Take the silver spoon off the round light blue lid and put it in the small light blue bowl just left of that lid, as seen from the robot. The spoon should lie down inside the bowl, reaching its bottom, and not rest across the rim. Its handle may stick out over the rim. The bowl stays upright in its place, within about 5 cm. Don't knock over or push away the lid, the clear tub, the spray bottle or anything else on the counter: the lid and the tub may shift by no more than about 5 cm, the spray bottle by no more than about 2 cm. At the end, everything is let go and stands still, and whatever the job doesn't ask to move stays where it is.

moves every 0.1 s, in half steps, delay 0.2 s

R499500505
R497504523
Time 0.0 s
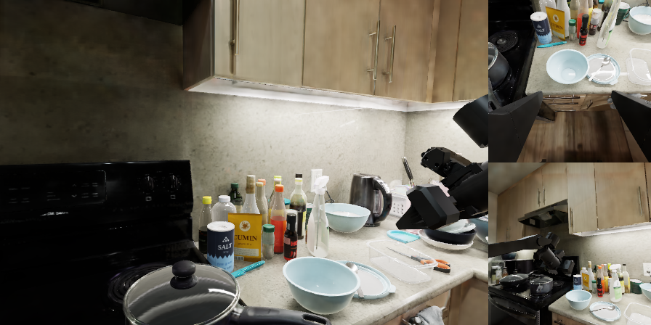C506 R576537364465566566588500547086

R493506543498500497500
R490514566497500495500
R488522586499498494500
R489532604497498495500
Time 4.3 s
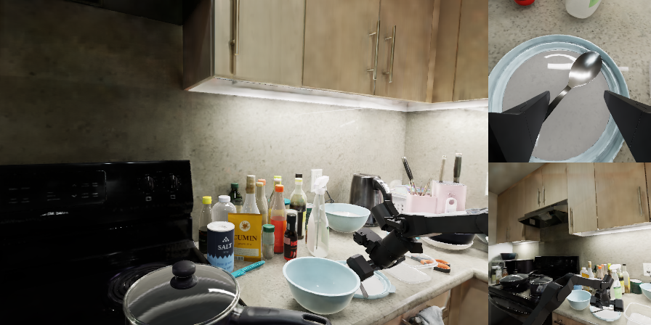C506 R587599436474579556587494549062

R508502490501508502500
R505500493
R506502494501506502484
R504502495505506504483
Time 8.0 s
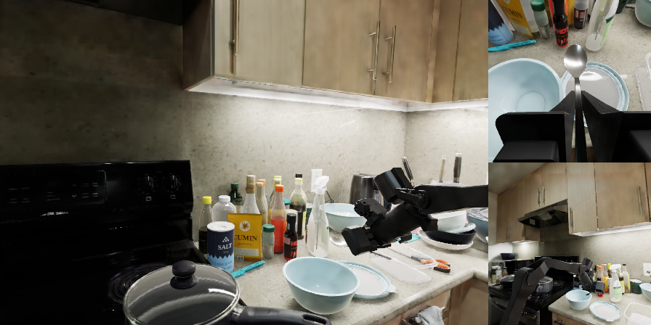C506 R573570415470570565590498544006

R462464462496492498495
R482480481
R494492494
hold
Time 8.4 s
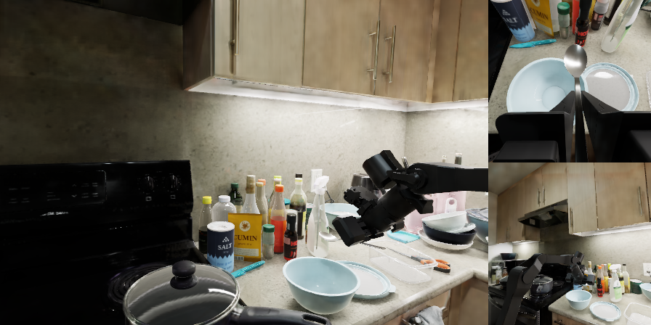C506 R564562406468573560587497549006

hold
R500496500
hold
R501496502
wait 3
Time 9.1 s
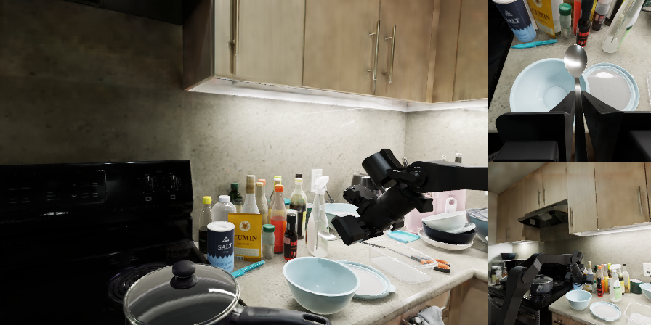C506 R563561406468573560587497549006

hold
R492518498494500497495
R472564491478502490495
R454610481461502481495
R448640466452502473495
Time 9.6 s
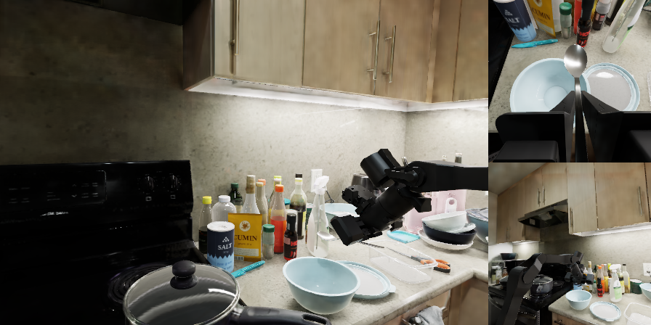C506 R562564406469575559587497549006

R458628460456500472495
R473586470472500479495
R489536485488500491495
R500506500
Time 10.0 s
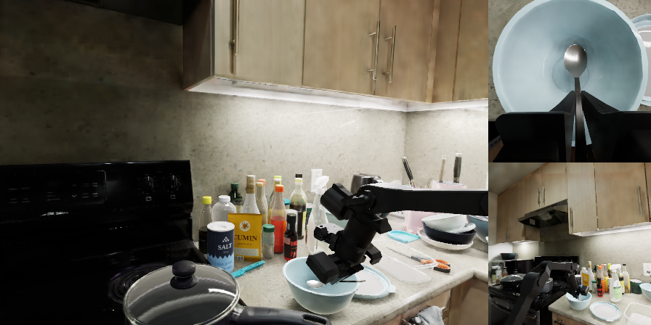C506 R553588399484593534587497550006

hold
hold
hold
hold
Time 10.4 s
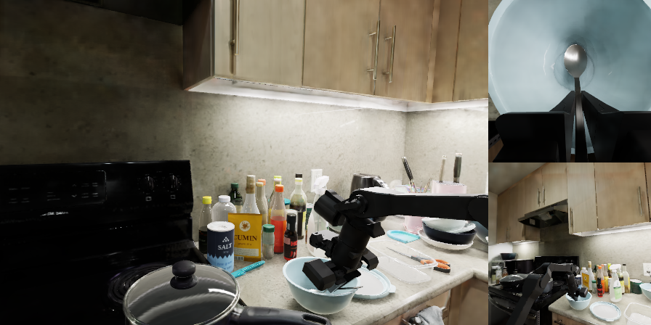C506 R552590398486594532587496550006

R499500498500500500524
R500498500501500502524
R500500500500500500520
hold
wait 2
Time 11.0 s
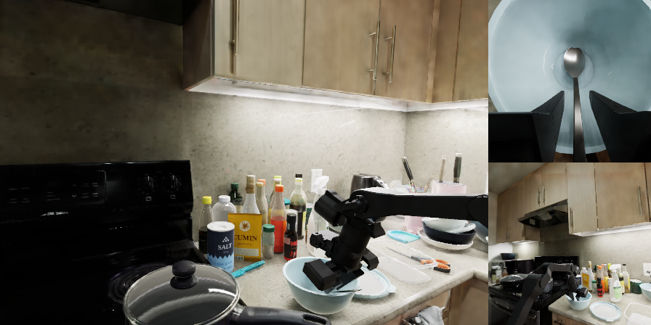C506 R553590398486594532587496550030

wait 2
R505478493504500502500
R509456483509500507500
R515430470515500510525
R522412462519500512525
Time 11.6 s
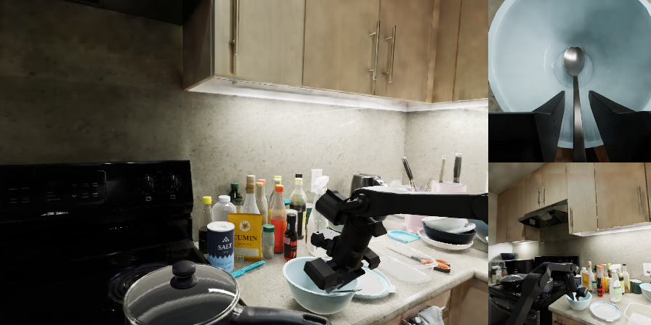C506 R553587397485593533587496550029

R526406457520500511540
R526406453520500511529
R516444472513500506518
R507482491
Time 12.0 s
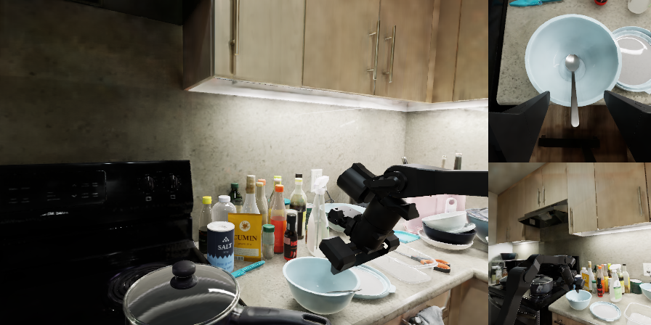C506 R557570389478587545587497549077

R500504500
hold
hold
hold
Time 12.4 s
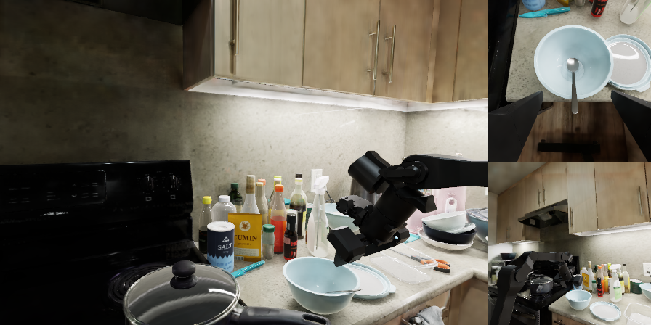C506 R558565387476584548587497550085

hold
hold
hold
hold
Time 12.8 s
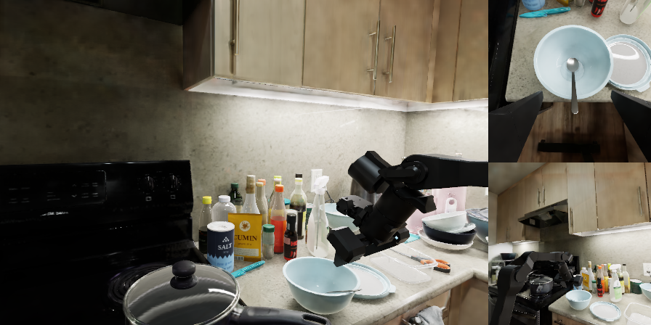C506 R558565387476584548587496550085

hold
hold
hold
hold
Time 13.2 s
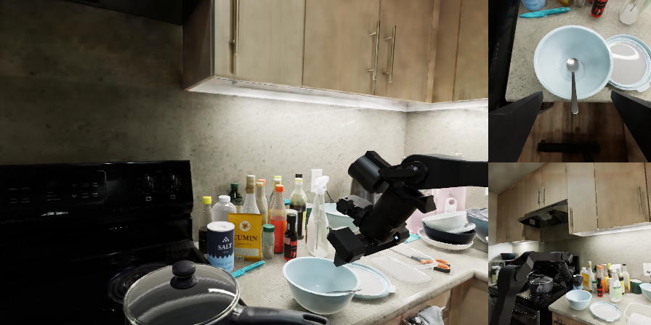C506 R558565387476584548587496550085

hold
hold
hold
hold
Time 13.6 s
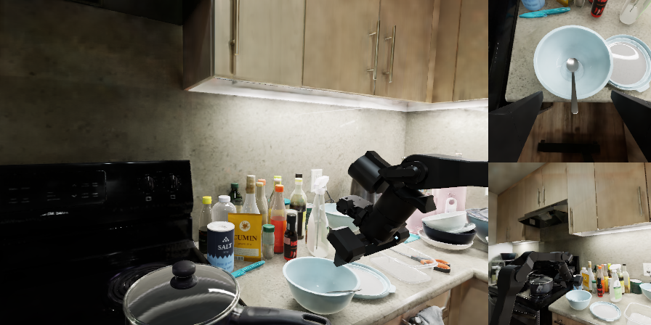C506 R558565387476584548587496550085

done
